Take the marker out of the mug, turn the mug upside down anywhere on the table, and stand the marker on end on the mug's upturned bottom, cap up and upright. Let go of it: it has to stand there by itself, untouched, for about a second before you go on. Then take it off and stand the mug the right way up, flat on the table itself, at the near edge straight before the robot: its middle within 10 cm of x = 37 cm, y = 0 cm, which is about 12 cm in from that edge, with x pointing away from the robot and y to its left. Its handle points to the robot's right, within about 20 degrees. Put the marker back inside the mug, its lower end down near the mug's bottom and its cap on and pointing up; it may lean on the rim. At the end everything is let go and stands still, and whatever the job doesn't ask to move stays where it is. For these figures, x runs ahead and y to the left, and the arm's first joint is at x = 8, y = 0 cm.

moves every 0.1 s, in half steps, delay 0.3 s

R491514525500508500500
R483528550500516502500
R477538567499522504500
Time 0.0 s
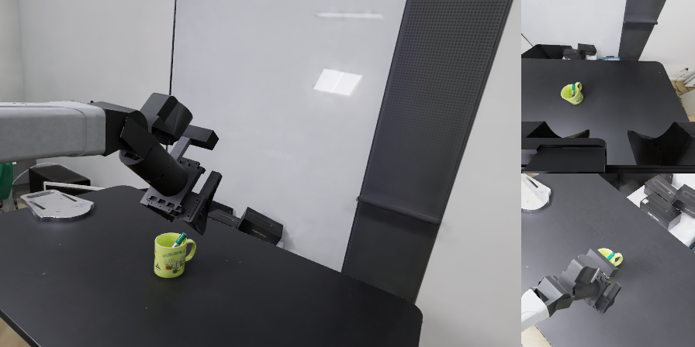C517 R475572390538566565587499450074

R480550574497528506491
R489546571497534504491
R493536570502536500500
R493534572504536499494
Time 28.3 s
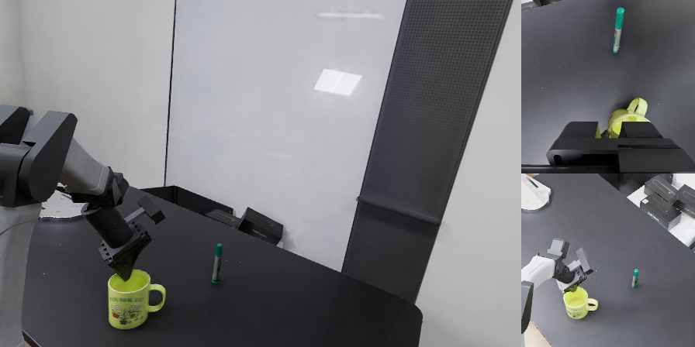C517 R439622411540585533562501421005

R506492503505504493495
R506492503505504493495
R506492503505504493495
R506492503505504493495
R506492503503502494495
R504492501
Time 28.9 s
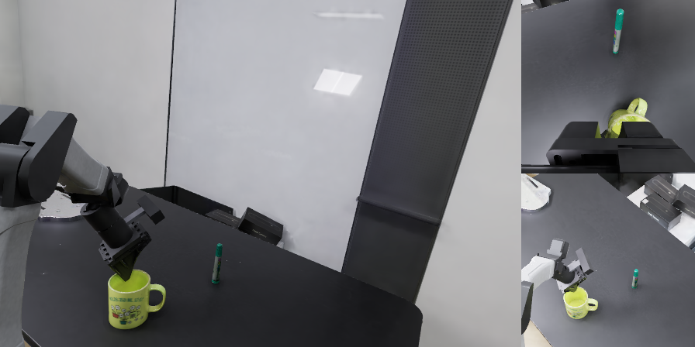C517 R439622412542585533561501421005

R502492500
R502494500
R502494502
R500494502
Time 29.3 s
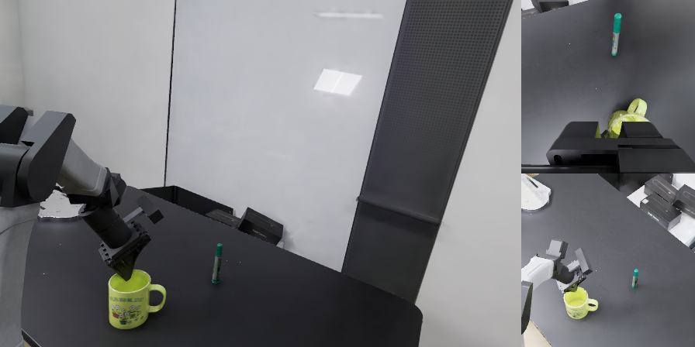C517 R439622412544584534560500420005

R500494502
R500494502
R500494502
R500494502
R500494502
R500494502502500500529
R500494502502500500529
R496468499502500502525
R491448496
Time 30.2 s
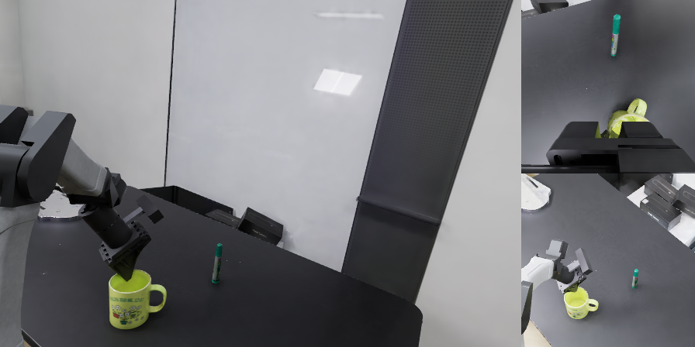C517 R440622412544583533560500420009

R498440491494504511500
R506440491488508518500
R517470483482514531500
R528504473476520542500
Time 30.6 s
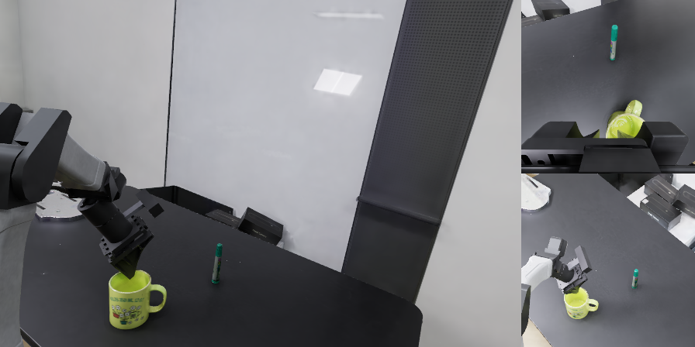C517 R440614412545582535560501420034

R531528465471522547500
R520542467468520553500
R511546474469518555500
R508540477471518556500
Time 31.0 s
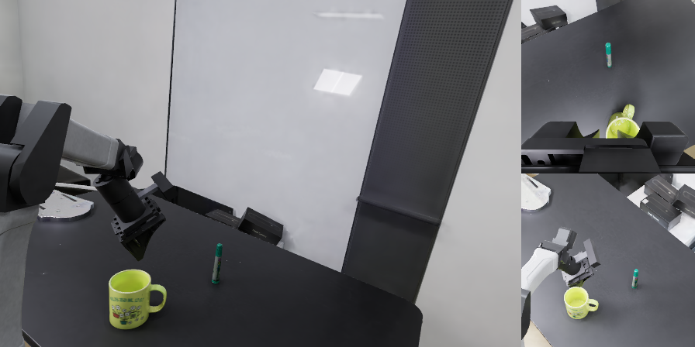C517 R447606412539588529552505415034

R510534478475520556505
R510530479475522556505
R510530479475522556505
R510530481475522558500
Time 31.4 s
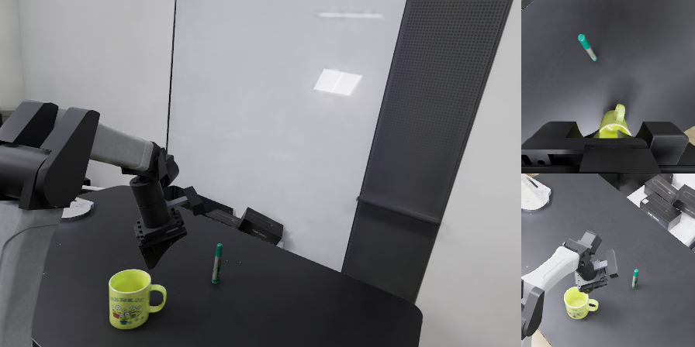C517 R454609410522596515541505409036

R495526483481514545500
R493524482484514544500
R491520484484512542500
R497518493486512542500
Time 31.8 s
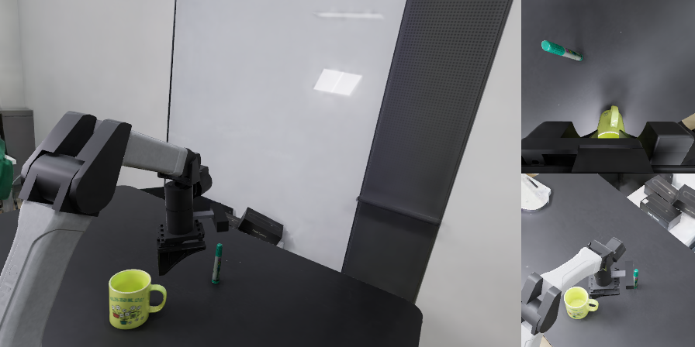C517 R461612408504600506528504404040

R497520493487510534500
R496520489490510531500
R491518492490508531500
R497518495492510533500
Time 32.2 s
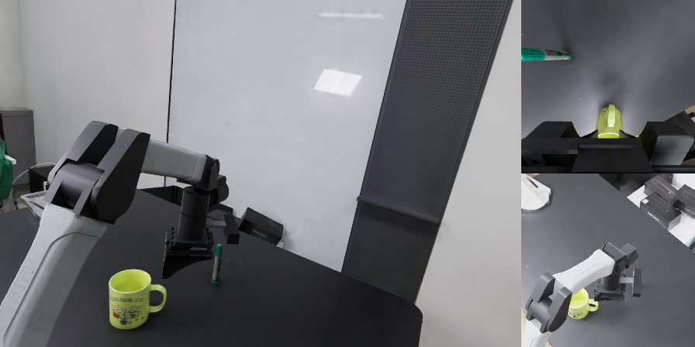C517 R463612407492600501522503403040

R502520498492512533500
R503522494492512531500
R495518495493508527500
R488516498494506521500
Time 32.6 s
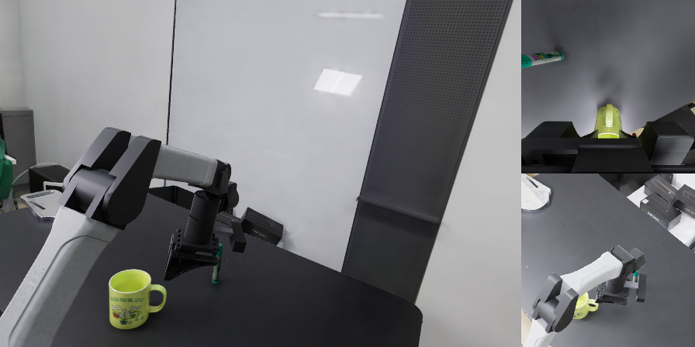C517 R464612406484599500518503402040

R485514503497504518500
R487516504497504516500
R489516506497504516500
R489516504497504514500
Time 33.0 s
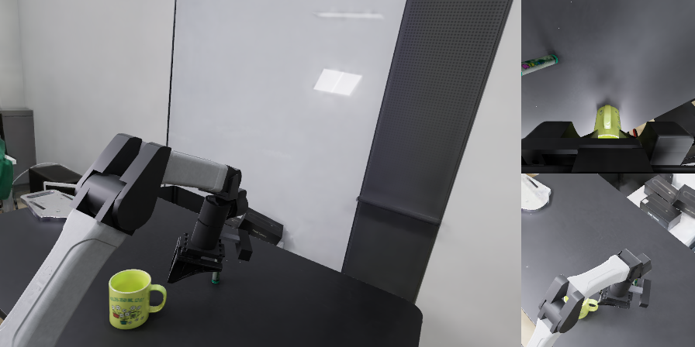C517 R465613405479598498516501401040

R491516502498502512500
R496510499499502508500
R498504500
hold
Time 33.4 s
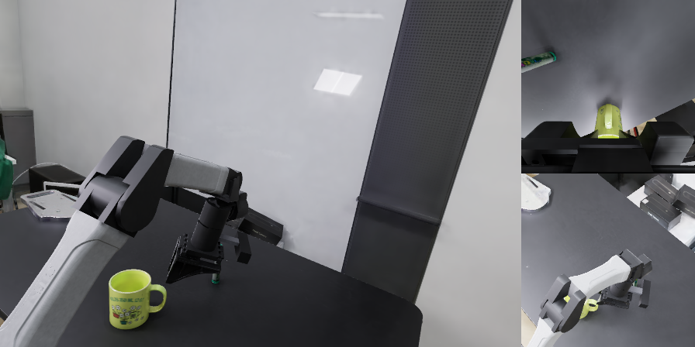C517 R464614406474597497515501401040

hold
hold
hold
R496522499
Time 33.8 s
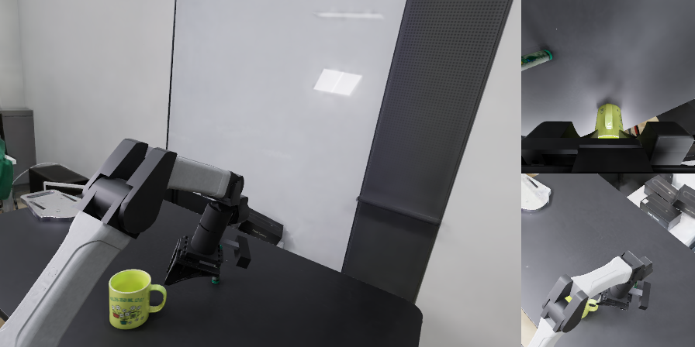C517 R463615406472596498514502401040

R488544500
R488544498
R486548499500498500500
R489544506
R486548508
R485538505
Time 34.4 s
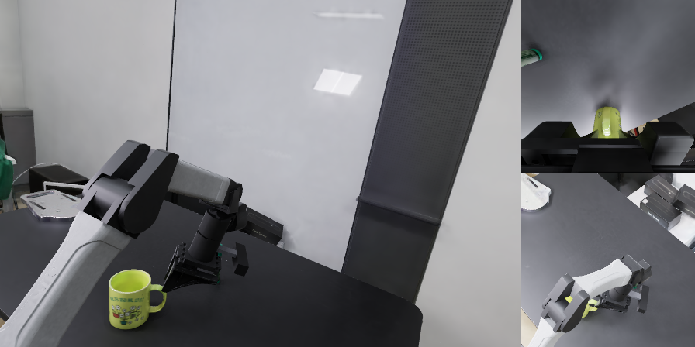C517 R463619404471596496514500401040

R485534505500496498500
R484530507
R485530503
R484532501
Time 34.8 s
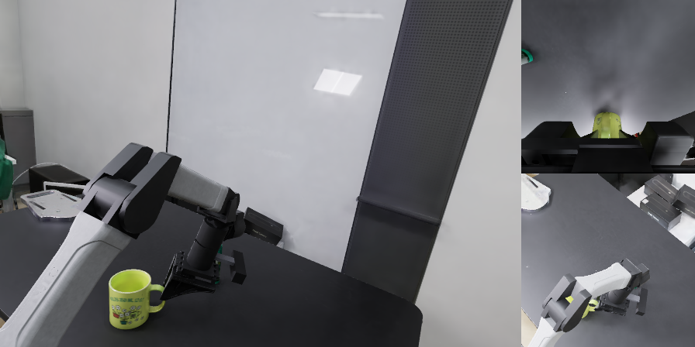C517 R462624405472596497515501401040

R486532499
R486530499
R486528501
R487522502
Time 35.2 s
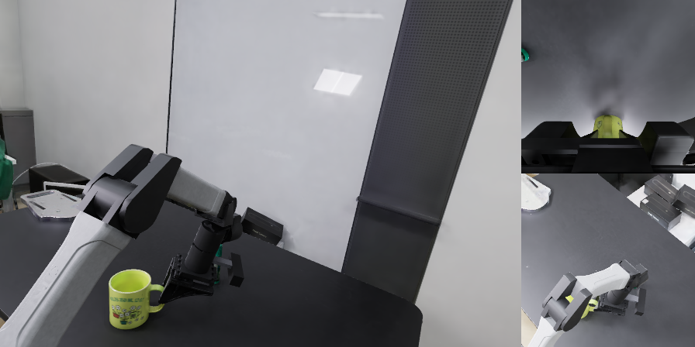C517 R461627405472596497516502401040

R487516502
R490512500
R488512498
R488510498
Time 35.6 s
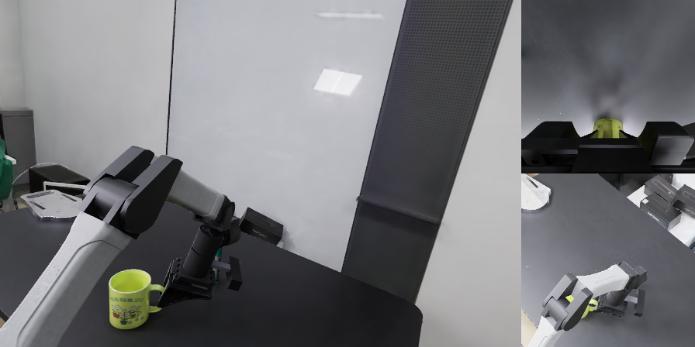C517 R461629405472596497516502401040

R488510498
R490508498
R496504501
hold
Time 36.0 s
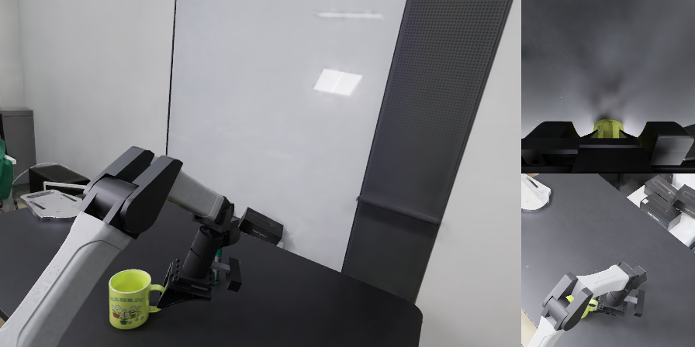C517 R460630405472596497516501401040

hold
hold
hold
hold
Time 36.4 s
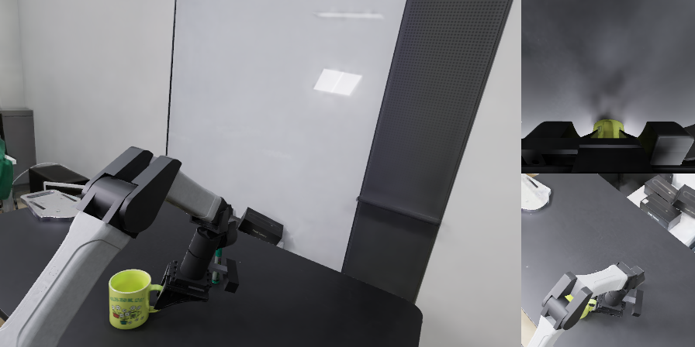C517 R459631405472596497516501401040

R502500498500498500461
R502500498500498500461
R509468496503498486475
R516436491506498471486
R525422488508498457486
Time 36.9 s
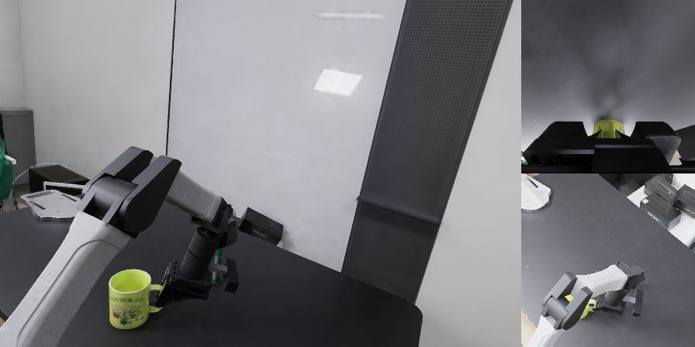C517 R459631405472596497516501401015

R532414490510498447486
R535420496514500448490
R537432497514502448490
R538440495512504449490
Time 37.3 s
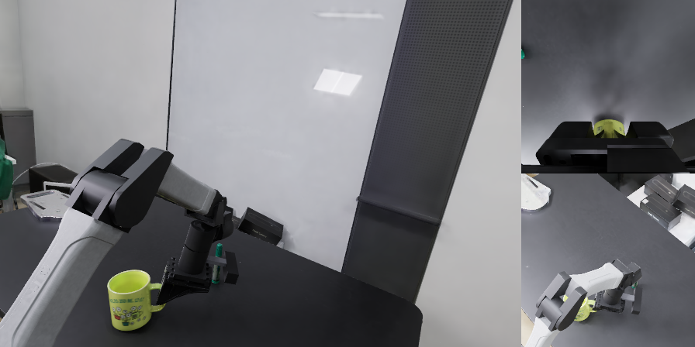C517 R461625403488599497518499402015

R539442497512504447490
R541440500516504448490
R544436506519502444490
R542432506521502445490
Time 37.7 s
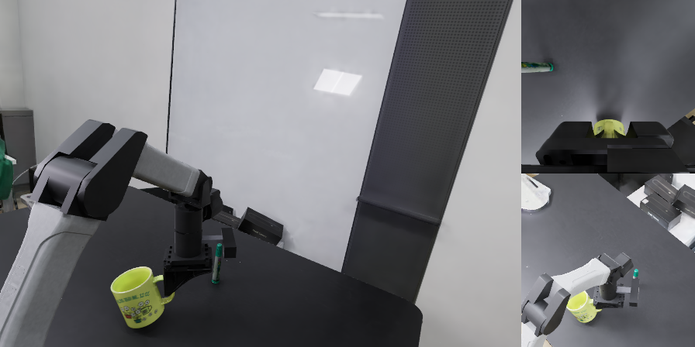C517 R466620401513599499518497402015

R541432508523502443490
R539432507525502444490
R541432508525502444490
R542432512525502442490
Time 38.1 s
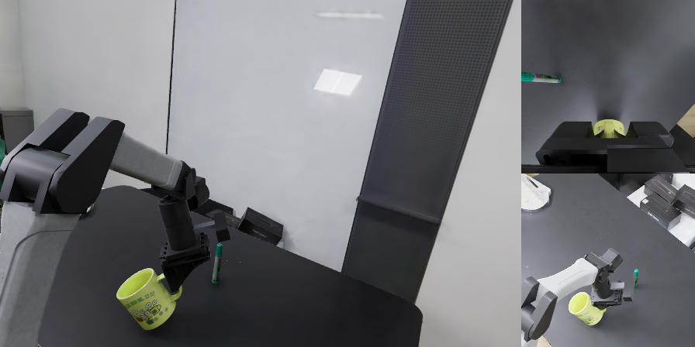C517 R470615400536593504518497402015

R542432514528502440490
R542432514528502438490
R542430514530504438490
R544426516532504439490
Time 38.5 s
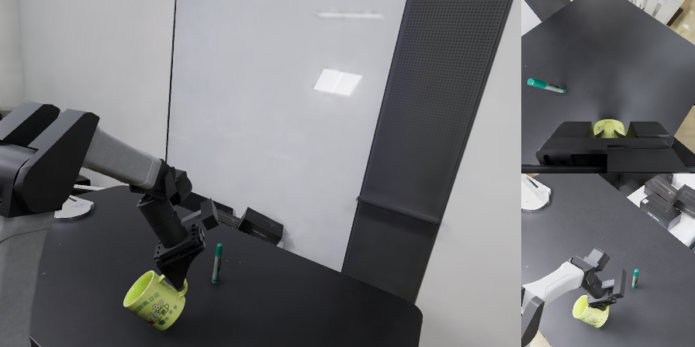C517 R473612398557582509519498402015

R545424519532504437490
R545422521535504435490
R543420520537504436490
R541416520539506436490
